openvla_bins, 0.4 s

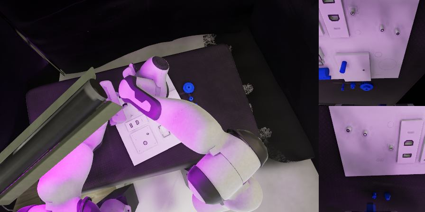R -134 -49 1068, -49 38 78, 40 90 -19, 11. L -167 -25 1070, 64 -13 76, -41 -89 19, 34. Camera 1257, 0 -21 -98

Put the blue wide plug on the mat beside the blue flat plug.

128 128 128 128 128 128 0 128 128 128 128 128 128 113
